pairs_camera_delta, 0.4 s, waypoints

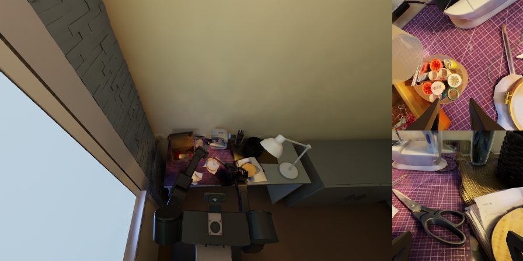R 318 308 1218, 2 -49 87, 100 -1 -3, 99. L 55 180 1293, 12 10 99, 79 59 -16, 31. Camera 1216, -2 -63 -78

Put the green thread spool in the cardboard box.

R: grip=-10 | L: position x=-1 y=+1 z=+12 rotation rx=+0.2 ry=+0.2 rz=+0.0 grip=-10
